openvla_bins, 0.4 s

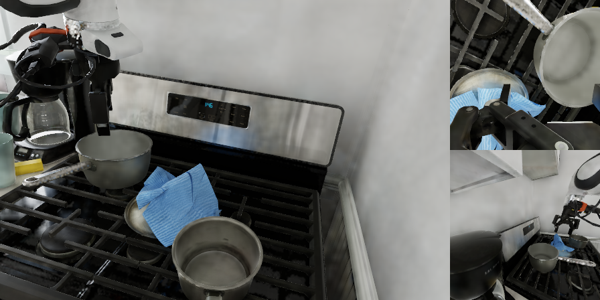R -256 -60 614, -16 77 62, -23 -64 73, 87. Camera 474, 10 -90 -43

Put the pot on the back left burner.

done
